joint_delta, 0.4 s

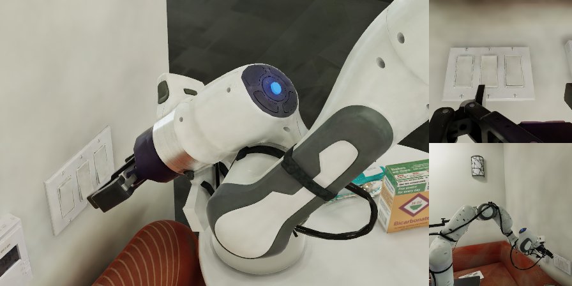R joints 18 39 -8 -107 -1 190 6, 783 153 238, 70 9 -71, -13 99 -1, 88. Camera 203 686 920, 47 -63 -62, -80 -60 0

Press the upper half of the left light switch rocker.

R482544516553495493494460
